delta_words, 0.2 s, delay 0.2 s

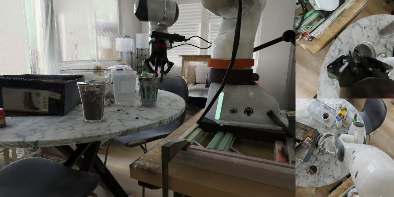R 46 101 899, 0 90 -43, -97 -11 -22, 17. Camera 208, 0 20 98, 100 0 0

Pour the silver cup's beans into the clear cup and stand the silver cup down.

R left 3 down 3 near 3 ccw 1
